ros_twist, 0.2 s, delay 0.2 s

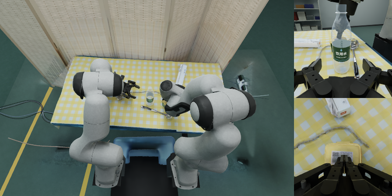R 432 -157 95, 23 -19 -95, -63 -78 0, 1. L 483 84 115, -26 -93 -26, -96 27 0, 85. Camera -139 26 1145, 49 -1 -87, 1 -100 3

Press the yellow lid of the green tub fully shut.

right_twist: {linear: {x: -0.009, y: 0.008, z: 0.172}, angular: {x: 0.01, y: 0.01, z: -0.03}}
right_gripper: {position: 0.041}
left_twist: {linear: {x: 0.000, y: 0.000, z: 0.000}, angular: {x: 0.00, y: 0.00, z: 0.00}}
left_gripper: {position: 0.085}
